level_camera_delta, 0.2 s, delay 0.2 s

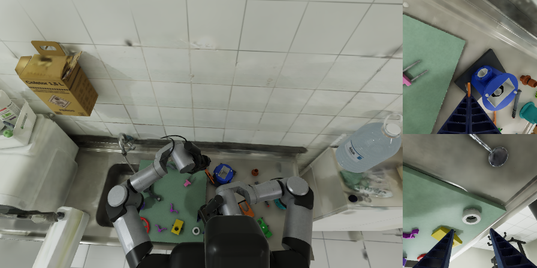R -17 1101 112, -32 93 -18, 45 -2 -89, 52. L 1 1035 375, 32 93 20, 87 -37 34, 3. Camera 1170, -1 88 48, 100 1 0

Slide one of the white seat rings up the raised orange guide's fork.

R495503497502498499499 L500500500500500500497
